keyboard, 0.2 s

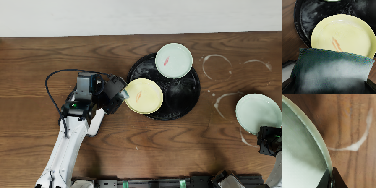R 479 800 126, 11 92 38, -12 39 -91, 4. L -85 724 272, 48 74 47, 67 4 -74, 58. Camera 909, 1 94 35, 100 -1 0

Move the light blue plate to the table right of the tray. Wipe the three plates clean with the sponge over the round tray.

R> d18 f25 s11 x4 L> d1 r1 s1 x40
